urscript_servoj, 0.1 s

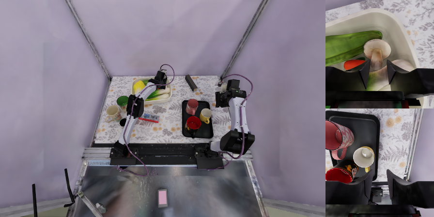R joints -13 78 78 -63 -3 -14, 285 -372 217, 47 -6 -88, 0 -100 7, 36. L joints -27 147 132 -30 -8 -9, 582 35 77, 70 -19 -69, -26 -97 0, 41. Camera -181 11 972, 51 1 -86, 1 -100 -1
servoj([-0.2332, 1.3652, 1.3606, -1.0959, -0.0489, -0.2381]) # right
rq_move(149) # right
servoj([-0.4685, 2.5620, 2.3021, -0.5262, -0.1468, -0.1564]) # left
rq_move(134) # left

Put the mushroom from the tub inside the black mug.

servoj([-0.2332, 1.3666, 1.3606, -1.0959, -0.0489, -0.2381]) # right
rq_move(136) # left
